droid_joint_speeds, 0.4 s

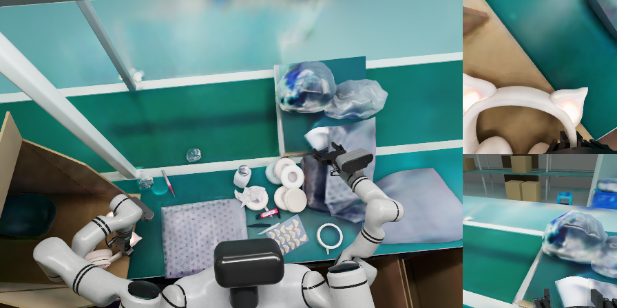R joints 9 113 -47 -114 -130 -89 149, 421 -330 218, 78 21 -59, 25 -97 0, 64. L joints -30 -66 138 97 111 91 -178, 161 410 51, -30 30 -91, -72 -70 1, 14. Camera 59 18 1272, 33 -2 -94, -9 -100 -1

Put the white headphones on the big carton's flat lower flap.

[0.00, 0.00, 0.00, 0.00, 0.00, 0.00, 0.00, 0.00, 0.01, -0.04, 0.02, -0.05, 0.03, -0.03, 0.02, 1.00]
